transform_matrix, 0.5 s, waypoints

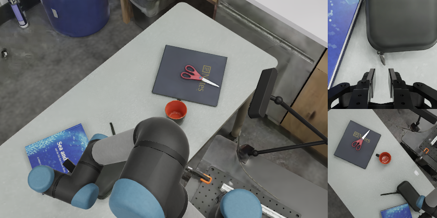R 515 175 59, -4 -20 -98, -98 19 0, 18. Camera 51 342 1304, 26 -43 -86, -85 -52 0
matrix: -0.183 -0.982 -0.036 0.515 -0.961 0.187 -0.204 0.175 0.207 -0.003 -0.978 0.059; gripper: 0.018

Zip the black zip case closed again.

matrix: -0.183 -0.982 -0.037 0.513 -0.961 0.187 -0.205 0.158 0.208 -0.002 -0.978 0.032
